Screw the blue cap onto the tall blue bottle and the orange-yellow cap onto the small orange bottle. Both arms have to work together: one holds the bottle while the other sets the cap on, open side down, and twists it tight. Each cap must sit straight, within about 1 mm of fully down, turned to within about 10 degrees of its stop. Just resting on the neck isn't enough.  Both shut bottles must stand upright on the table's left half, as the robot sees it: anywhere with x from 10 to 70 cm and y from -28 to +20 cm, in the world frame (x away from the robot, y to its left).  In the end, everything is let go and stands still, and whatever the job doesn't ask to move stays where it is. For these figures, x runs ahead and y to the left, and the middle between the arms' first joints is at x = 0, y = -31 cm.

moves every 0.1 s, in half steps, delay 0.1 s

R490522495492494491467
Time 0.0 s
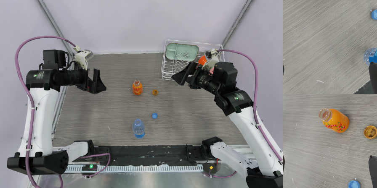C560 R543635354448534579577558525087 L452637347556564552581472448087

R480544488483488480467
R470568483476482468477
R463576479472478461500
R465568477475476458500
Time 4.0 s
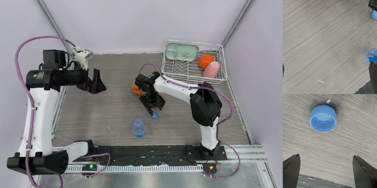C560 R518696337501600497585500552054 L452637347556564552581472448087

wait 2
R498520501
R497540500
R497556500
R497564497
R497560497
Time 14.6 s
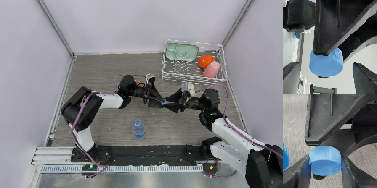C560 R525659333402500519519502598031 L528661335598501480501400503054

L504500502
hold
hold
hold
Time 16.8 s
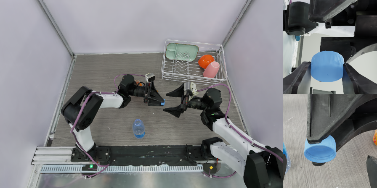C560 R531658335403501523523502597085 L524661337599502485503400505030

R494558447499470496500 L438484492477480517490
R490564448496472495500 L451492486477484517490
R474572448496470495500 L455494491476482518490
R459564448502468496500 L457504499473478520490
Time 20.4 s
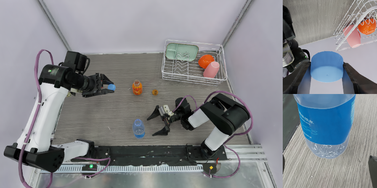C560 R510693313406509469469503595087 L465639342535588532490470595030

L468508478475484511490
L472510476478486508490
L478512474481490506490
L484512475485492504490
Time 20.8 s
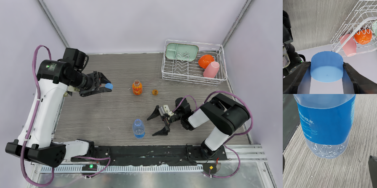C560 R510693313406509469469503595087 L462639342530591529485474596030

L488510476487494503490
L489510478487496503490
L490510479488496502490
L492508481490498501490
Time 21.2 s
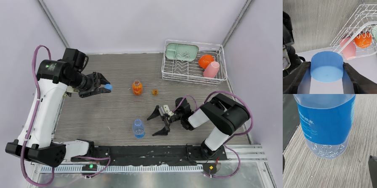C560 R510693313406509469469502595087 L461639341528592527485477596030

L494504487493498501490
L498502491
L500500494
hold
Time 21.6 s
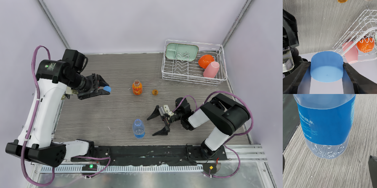C560 R510693313406509469469502595087 L460640339527593524483480597030

hold
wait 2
R478504493
R456506485
R438508482
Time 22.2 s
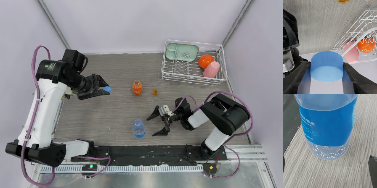C560 R508693310406509466466502594087 L460640339527593524483480597030

R437512493499508498500
R441504511503512500500
R451498523505514503500
R458498525505512503500
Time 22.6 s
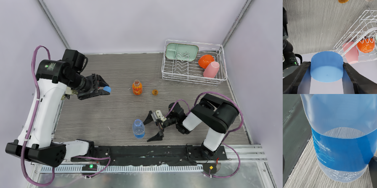C560 R500695305407510464464504593087 L460640339527593524483480597030

R463500521503512503500
R466502519501510502500
R466500516501508502500
R469500516503508503500
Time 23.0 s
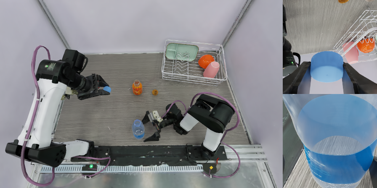C560 R497695305407510465466504594087 L460640339527593524483480597030

R469502516503508503500
R470504515501508502500
R475502516501508502500
R479498518504508502500
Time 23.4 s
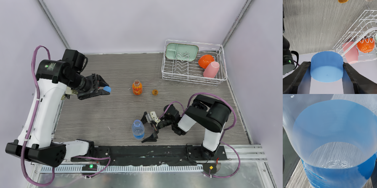C560 R494696304407510466466504594087 L460640339527593524483480597030

R483500520504508502500
R486500520503506503500
R486500520503506503500
R487500519503506503500
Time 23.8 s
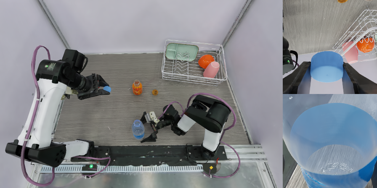C560 R494696305406510466467504594087 L460640339527593524483480597030

R490500516501506502500
R493498511
R498498507
R498498504
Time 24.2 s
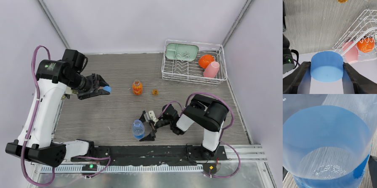C560 R492696306406510468468503595087 L460640339527593524483480597030

hold
hold
hold
R500502500500500500460
R500502500500500500460
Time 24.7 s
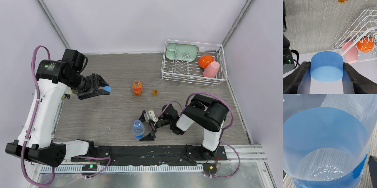C560 R492695306406510469469503595081 L460640339527593524483480597030

R500500500500500500468
R502500499500500500489
R500500500500500500489
R500500500500500500489
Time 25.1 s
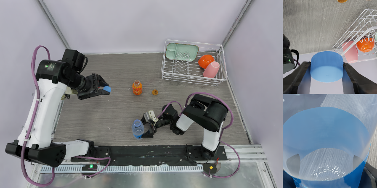C560 R492696307406510469469503595055 L460640339528593524483480597030

R500478506502500499490 L501504502
R496454511503500497490 L501508502
R486448539508504494490 L503510503
R476450565515506490490 L503514503
R482480562511508485490 L501518502
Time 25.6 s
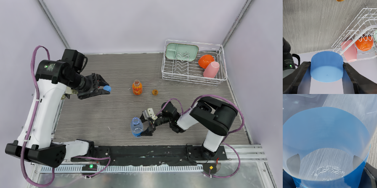C560 R489687310405509469469498595055 L460639340528592526483478596030

R487510568507510478490 L501522502
R490526566508510475490 L503526500494498502490
R482516578512508477490 L503528500494498502490
R477512588516510479490 L503530500494498502490
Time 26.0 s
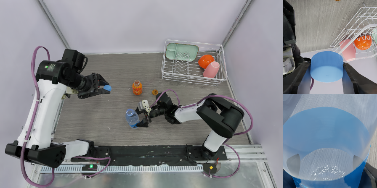C560 R484685322405517475474494596055 L461640341528592527483478596030

R480524588515510474490 L504530499494500502490
R482532584514510473490 L503530500
R485532581514510473490 L503528500
R487528574512510474490 L502528499
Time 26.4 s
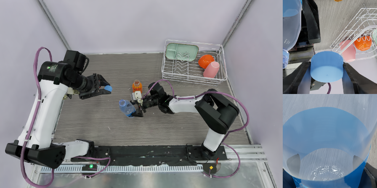C560 R478685336405527482478488597055 L461642341528592526483478596030

R493524563510508478490 L503526497
R497522552507506481490 L502524496
R503520537505504485490 L502522496494500502490
R503518531504504486490 L500524497494500502490
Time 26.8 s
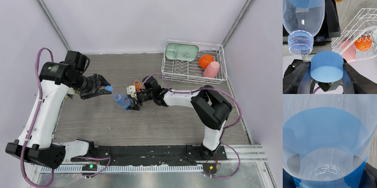C560 R475686345407535488481484597055 L461642341529592527483477596030

R504514526504502489490 L502524496494500502490
R501510526505502490490 L502526496494500502490
R501508526505502493490 L502524496494500502490
R501506523505502493490 L502524496494500502490
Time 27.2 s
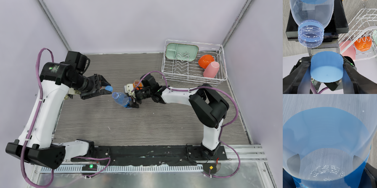C560 R474687349408538490482483597055 L461643342529592527483477596030

R501506523505502493490 L502524496494500502490
R501504523505502493490 L502524496494500502490
R503504519503500495490 L500522494494500502490
R506506513 L500520494494500502490
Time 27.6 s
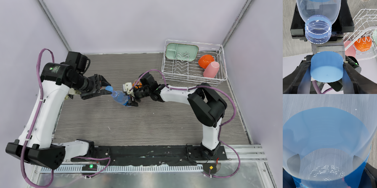C560 R473687351409540492483481597055 L462644342529592527483477596030

R506506508 L500518494494498502490
R508506506 L500512497
R507504505 L497506500
R505502503 L497502503
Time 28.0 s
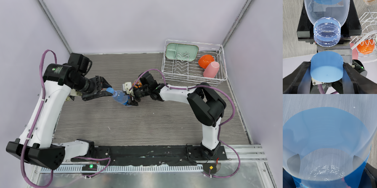C560 R474688352409541492483481597055 L462646341528593524483480597030

L497500503
hold
hold
hold
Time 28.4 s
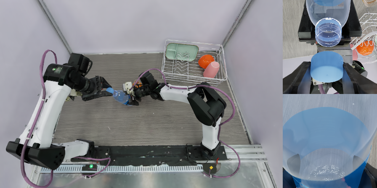C560 R475688352410542492483481597054 L462646341528593524483480596030

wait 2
L503508503
L505518506
L506528508
L509532508
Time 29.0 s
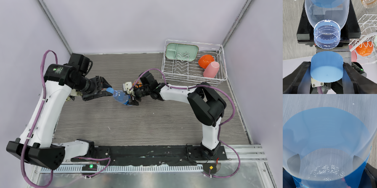C560 R475688352410542492483481597054 L462648342527593524482480596030

L509526508
L511520509
L508516509
L506516508
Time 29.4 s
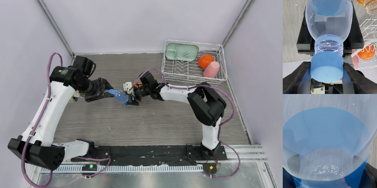C560 R475688352410542492482481597054 L463652342527593524483481597030

L506516508
L508518506
L505512503
L505514503
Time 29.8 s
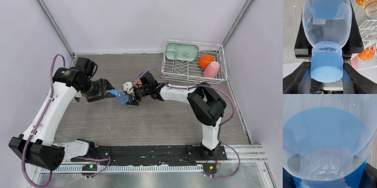C560 R475688352410542491482481597054 L464654343527593524483480596030

L505514503
L505514503
L504512502
R498494501 L503510500
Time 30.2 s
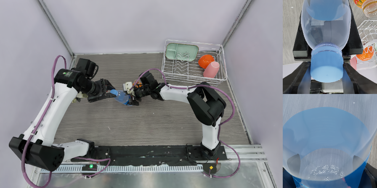C560 R475689353410542492483482597054 L464655344528593526482479596030

R498494501 L503510497
R498494501 L503510497
R498494501 L500508497
R497494503 L500508497
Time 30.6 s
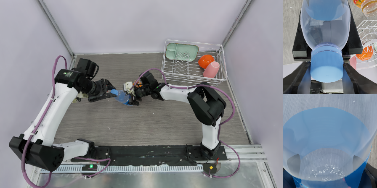C560 R475689353410543492483483597054 L465655344528592526482478596030

R496492501 L499506496
R496492501 L499506496
R496492501 L499506496
R496492501 L499506496
R496492501 L499504496
R496492501 L499504496
R496492501 L499504496
R496492501 L499504496
R496492501 L499504496
R496492501 L500504497
R496492501 L499504496
R496492501 L500504497501516504490
R496492501 L500504497508532509490
R496492501 L500502500512546514490
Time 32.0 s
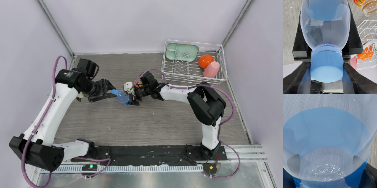C560 R475690353410543492483482597054 L465656344528592526484478596030

R496492501 L500500503514554514490
R497490500 L500498506516558515490
R496490498 L500498503517560517490
R496490498 L500498503517562517490
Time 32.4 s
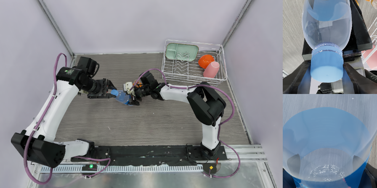C560 R476690353410543493483481597054 L465656345528593526507471596030

R496490498 L500498503517562517490
R496490498 L500496503519562516490
R496490498 L500498500519562516490
R496490498 L500498500519562516490
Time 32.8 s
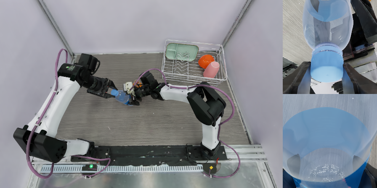C560 R476690353410543493483482597054 L465656346528592526537465586030

R496492498 L500498500518562519490
R496490498 L501498502518562519490
R497492500 L503496500518562519490
R497492500 L503496500518562519490
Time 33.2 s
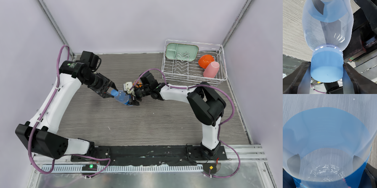C560 R475690353410543492483482597054 L465656346528592526558462572030

R498492501 L501496502518560519490
R500494503 L500496500518560519490
R500496503 L500496500517560517490
R500496503 L502496499517560517490
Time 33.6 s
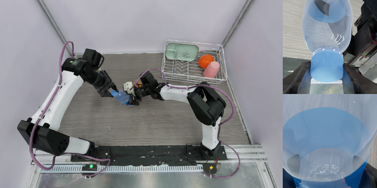C560 R475689353410542491482482597054 L466656346528592526578462550030

L501494502517560517490
L503494500517560517490
L503496500518562519490
L503496500520562517490
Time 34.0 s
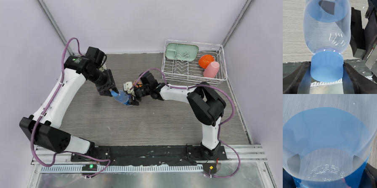C560 R475689353409541491482482597054 L466655347528593526591466525030

R503500503 L503496500519560516490
R503500503 L501498502513546512490
R504500505 L501498502508530509490
R504502505 L501498502504516505490
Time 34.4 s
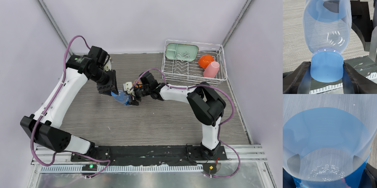C560 R475689352409541491482482597054 L466655346528592526596471498030

R504502505 L501498502503510503490
R504500505 L501498502501508502490
R503500503 L501498502500506503490
R503500503 L501496502
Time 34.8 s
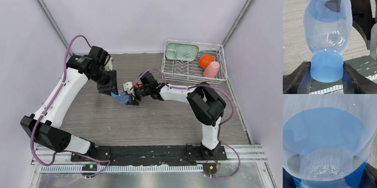C560 R475689352409541491482482597054 L466655346528592526596472494030

L501496502
L501496502
L503496500
L503496500
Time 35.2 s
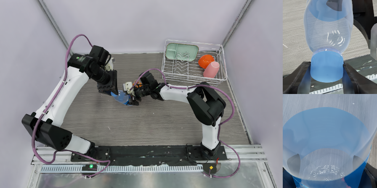C560 R475689353409541491482481597054 L466655347527593525596474493030

L503496500
L503496500
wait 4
L503498500504514502490
L503498500511530507490
L504498499515546511490
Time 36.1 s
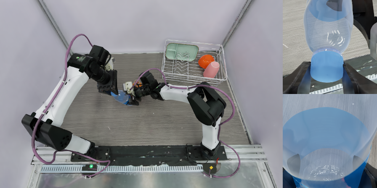C560 R475688353409542491482481597054 L467655347527593525596475490030

R501504502 L504500499516554513490
R501504502 L503500500517558514490
R501504502 L503500500517558514490
R501504502 L502502499519560516490
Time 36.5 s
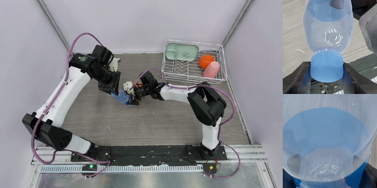C560 R475688353410542491482481597054 L467654346528593526592482464030

R500504500 L502502499519560516490
R500504500 L502502499519560516490
L500500497519560516490
L500500497519562516490
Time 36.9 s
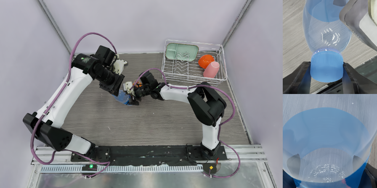C560 R475688353410542492483481597054 L468654346528593525582491443030

L499500496520562517490
L498500494520562517490
R499502496 L496500493520566517490
R499502493 L497500490521572519490
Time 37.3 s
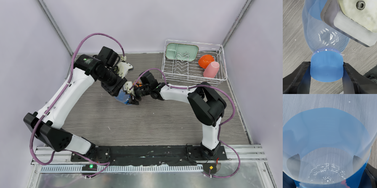C560 R475688354410542494484480597054 L469654347527593526565502424031

R501502492 L497502490521574519490
R501504492 L495502488523574517490
R501504492 L497502490523574517490
R499504490 L497502490521572516490
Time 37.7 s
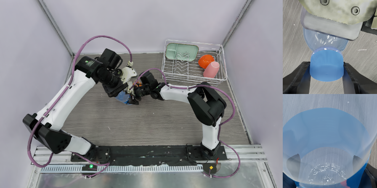C560 R475688354409542494484480597054 L469654346527593526540513409031

R501504492 L498502491520572517490
R500506494 L498502491520570517490
R502506496 L498502491521574519490
R500506494 L498502491521576519490
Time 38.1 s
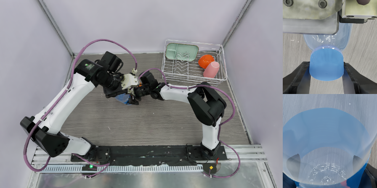C560 R475688353409542493483480597054 L469654345527593526515522404031

R502506496 L498504491521574519490
R502506499 L499504493517558514490
R503506500 L499504493512542508490
R503506500 L500504494507526505490
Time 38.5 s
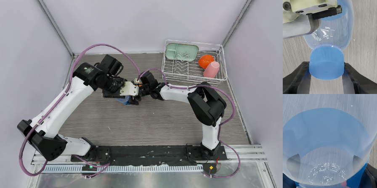C560 R474688353409541491482481596054 L469654345527593526489530405031

R503508500 L500504494504518502490
R503508500 L500504494501514502490
R503508500 L500504494501514502490
R503508503 L502504493501512502490
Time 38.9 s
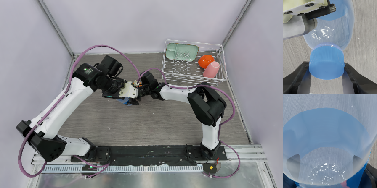C560 R474688353409541491482481597054 L469654345527593526485531406030

R501506502 L502504493500510500490
R501506502 L502504493500506500490
R501506502 L502502493
R503506503 L503502495
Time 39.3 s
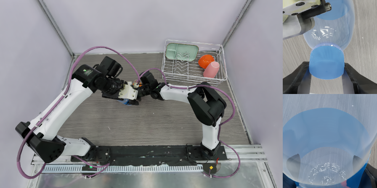C560 R475688353409541491482481596054 L469654345528592527481532407030

R503506503 L502502496
R501506502 L502502496
R501504502 L502502496
R501504502 L503502497
R501504502 L503502497
R501504502
R501504502
R501504502
R501504502 L502500499497498497522
